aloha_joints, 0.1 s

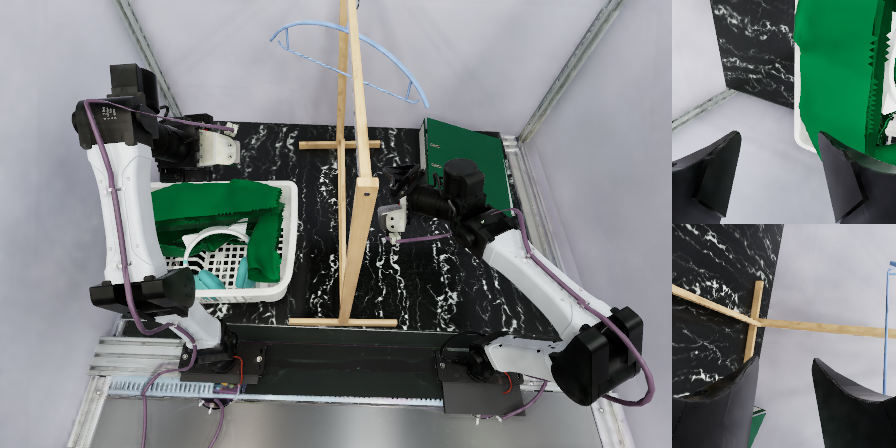R joints 27 74 58 -7 -31 -89, 344 -63 282, 47 82 -33, 35 17 92, 46. L joints 9 95 127 -95 18 96, 332 343 356, 49 -24 -84, -87 -4 -50, 68. Camera -135 45 918, 50 0 -87, 3 -100 2
[0.156, 1.650, 2.216, -1.651, 0.312, 1.676, 0.79, 0.466, 1.285, 1.010, -0.124, -0.549, -1.555, 0.53]

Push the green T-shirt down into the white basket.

[0.163, 1.639, 2.236, -1.659, 0.323, 1.691, 0.80, 0.466, 1.285, 1.010, -0.124, -0.549, -1.555, 0.53]
